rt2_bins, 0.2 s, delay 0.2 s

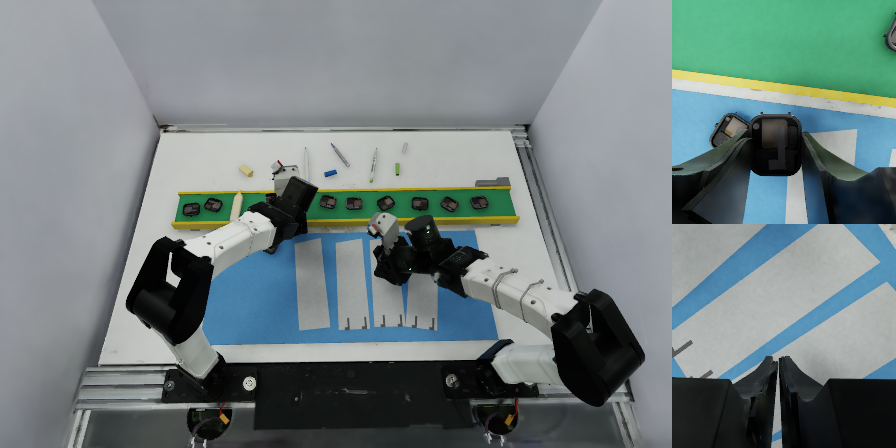R 235 -72 92, 35 66 -66, 82 -56 -13, 0. L 368 147 89, 67 13 -73, 13 -99 -6, 36. Camera -162 26 962, 52 0 -86, -1 -100 -1

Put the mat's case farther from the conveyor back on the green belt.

0 128 128 128 128 128 128 255 145 124 125 128 128 127 170
